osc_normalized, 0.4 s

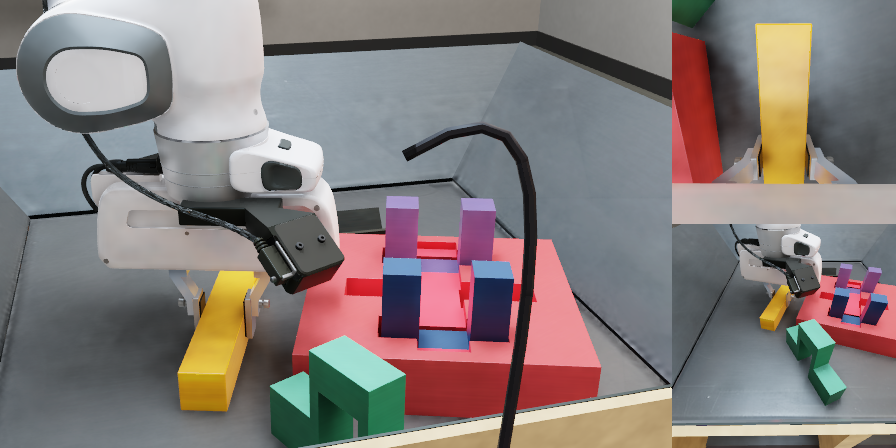R 499 -82 22, 1 0 -100, -95 31 -1, 37. Camera 430 -727 390, 23 89 -39, 97 -25 0

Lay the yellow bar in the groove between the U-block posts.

[-0.049, 0.003, 0.194, 0.000, 0.014, 0.000, 1.00]
